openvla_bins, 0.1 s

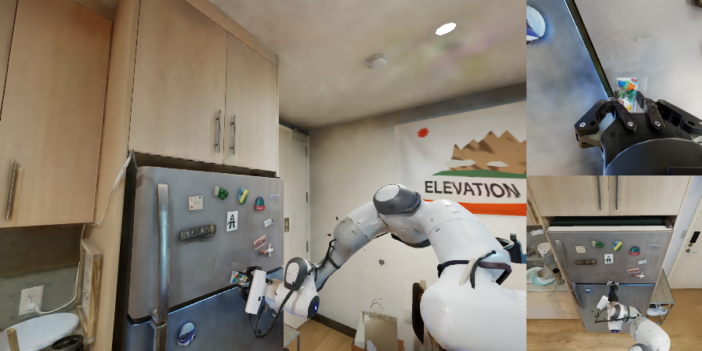R -99 441 898, -77 5 64, 25 -89 37, 46. Camera 709, 1 -99 10

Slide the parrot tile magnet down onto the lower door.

126 137 121 128 128 128 70
